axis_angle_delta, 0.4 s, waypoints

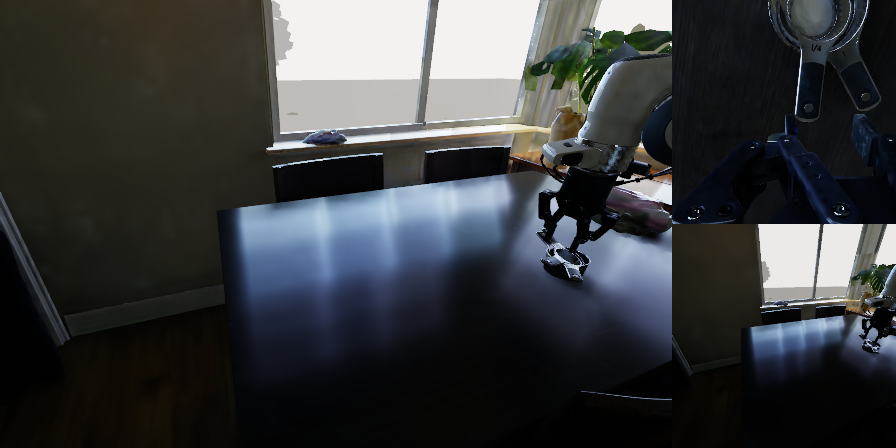R 513 -185 114, 9 -4 -100, -99 -10 -8, 45. Camera 208 516 444, 79 -43 -44, -47 -88 1

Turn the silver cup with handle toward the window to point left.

position: 2.1 -0.6 -5.6; rotation: 0.17 0.09 -0.98 3.2; gripper: 4.5
